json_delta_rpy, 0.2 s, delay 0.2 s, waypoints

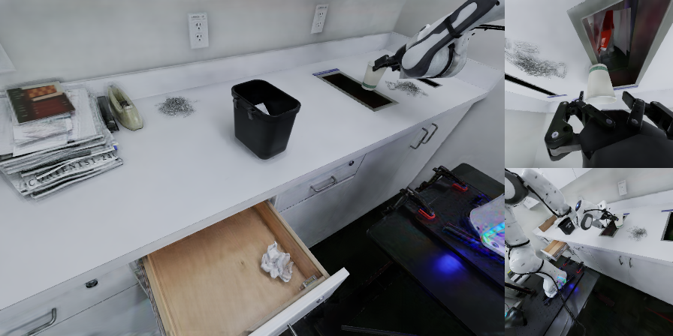R 633 -264 102, 63 -27 -73, 39 92 0, 88. Camera 92 789 495, 57 -43 -70, -55 -83 7

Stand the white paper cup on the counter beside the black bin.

{"arm": {"position": {"x": 32.8, "y": -13.4, "z": -35.5}, "rotation": {"roll": -0.3, "pitch": -0.3, "yaw": 0.4}}}
